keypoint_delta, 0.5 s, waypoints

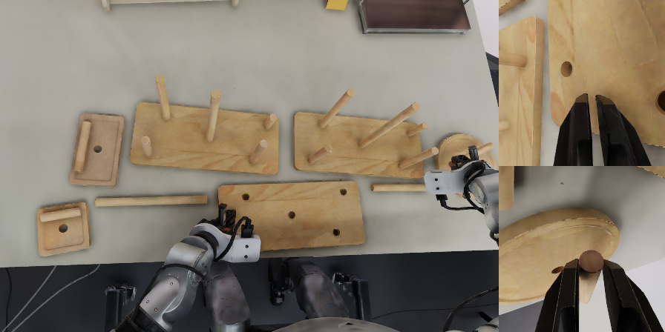R 579 658 211, 31 78 54, -38 -42 83, 15. L 76 678 84, 47 70 54, 3 60 -80, 4. Camera 704, 15 95 26, 99 -16 0

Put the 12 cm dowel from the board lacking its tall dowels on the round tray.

R505498500498493511509505487 L500500500500503496500497504
